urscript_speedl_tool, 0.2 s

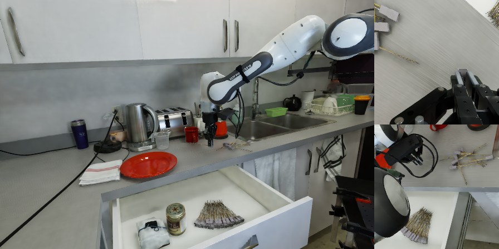R 95 320 846, -1 100 2, -50 1 -86, 11. Camera 383, -2 24 97, 100 7 0

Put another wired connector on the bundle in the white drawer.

speedl(in_tool([0.001, -0.001, -0.002, 0.01, 0.01, 0.00]), a=5)
rq_move(255)
